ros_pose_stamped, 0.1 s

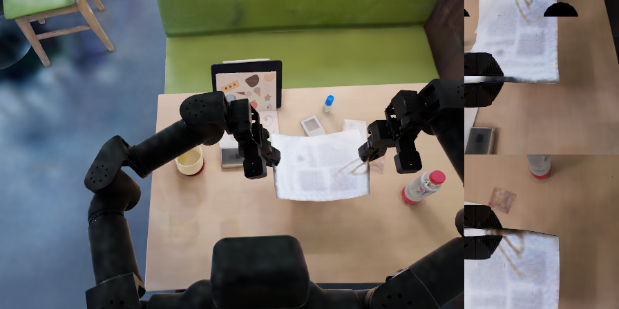R 412 -374 213, 0 0 -100, 0 100 0, 9. L 410 -95 215, 0 -42 -91, 1 91 -42, 9. Camera 23 31 1175, 40 -1 -92, -5 -100 -1
right_pose: {position: {x: 0.4122, y: -0.3743, z: 0.2126}, orientation: {x: -0.001, y: -1.000, z: 0.002, w: 0.001}}
right_gripper: {position: 0.0093}
left_pose: {position: {x: 0.4100, y: -0.0949, z: 0.2154}, orientation: {x: 0.002, y: 0.976, z: -0.217, w: 0.001}}
left_gripper: {position: 0.0087}

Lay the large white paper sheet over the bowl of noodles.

right_pose: {position: {x: 0.4154, y: -0.3834, z: 0.1780}, orientation: {x: -0.004, y: -1.000, z: 0.001, w: 0.003}}
right_gripper: {position: 0.0000}
left_pose: {position: {x: 0.4153, y: -0.0968, z: 0.1784}, orientation: {x: -0.002, y: 0.977, z: -0.212, w: -0.001}}
left_gripper: {position: 0.0000}
